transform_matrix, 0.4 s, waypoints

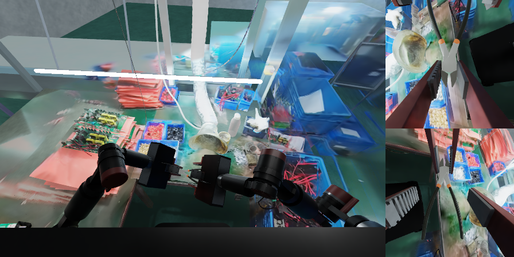R 349 -8 259, 44 49 -75, 90 -24 38, 69. L 375 55 230, 20 -52 -83, -90 23 -37, 21. Base. Camera 109 -3 817, 64 0 -77, 0 -100 0
right matrix: -0.007 0.896 0.444 0.349 0.838 -0.238 0.492 -0.008 0.546 0.376 -0.749 0.259; gripper: 0.069
left matrix: -0.384 -0.901 0.203 0.375 -0.820 0.231 -0.524 0.055 0.425 -0.368 -0.827 0.230; gripper: 0.021
base: 0.000 0.000 0.000

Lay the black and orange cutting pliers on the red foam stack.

right matrix: 0.001 0.898 0.441 0.345 0.839 -0.240 0.488 -0.012 0.544 0.369 -0.753 0.265; gripper: 0.070
left matrix: -0.394 -0.898 0.198 0.375 -0.812 0.239 -0.533 0.055 0.431 -0.371 -0.823 0.229; gripper: 0.000
base: 0.000 0.000 -0.001
